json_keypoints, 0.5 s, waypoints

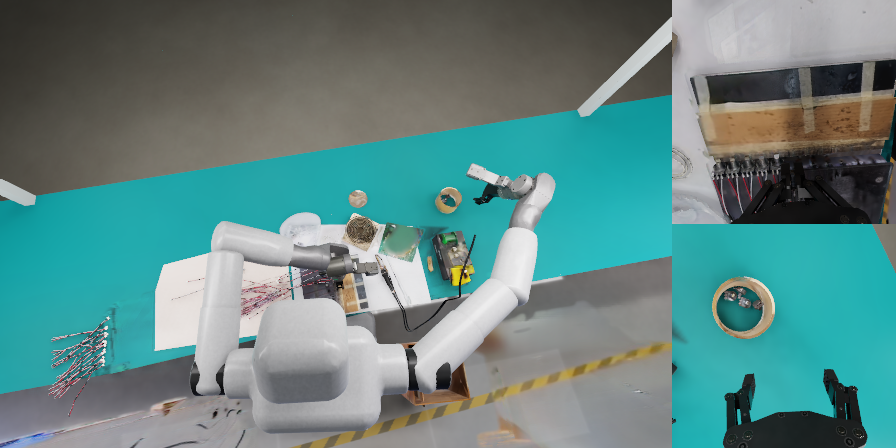R 566 -578 165, 43 10 -89, 81 -47 34, 71. L 274 -50 51, 1 0 -100, -99 -14 -1, 4. Camera 55 -49 1254, 34 0 -94, -3 -100 -1
{"right": {"points": [514.3, -590.4, 272.4, 529.2, -556.3, 149.5, 603.6, -599.5, 180.5]}, "left": {"points": [273.1, -49.4, 171.2, 261.9, -51.6, 51.1, 286.1, -48.2, 51.3]}}

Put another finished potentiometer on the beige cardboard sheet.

{"right": {"points": [514.8, -589.9, 272.3, 529.4, -555.7, 149.3, 604.2, -599.1, 180.5]}, "left": {"points": [277.4, -15.4, 190.5, 268.1, -17.5, 70.4, 287.9, -14.7, 70.5]}}
